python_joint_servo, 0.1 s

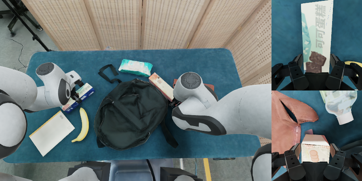R joints -20 13 21 -148 -42 163 127, 453 -218 64, 12 -12 -99, -73 66 -17, 64. L joints 12 17 3 -145 -1 162 13, 437 377 36, -1 1 -100, -65 -76 0, 62. Camera 172 -3 856, 38 3 -93, 7 -100 -1
right.servo_j([-0.344, 0.220, 0.362, -2.585, -0.728, 2.841, 2.215])
right.gripper.move(0.064)
left.servo_j([0.217, 0.305, 0.059, -2.527, -0.022, 2.820, 0.219])
left.gripper.move(0.062)

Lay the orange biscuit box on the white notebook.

right.servo_j([-0.323, 0.253, 0.336, -2.563, -0.757, 2.856, 2.248])
right.gripper.move(0.049)
left.servo_j([0.225, 0.302, 0.048, -2.531, -0.043, 2.827, 0.249])
left.gripper.move(0.046)
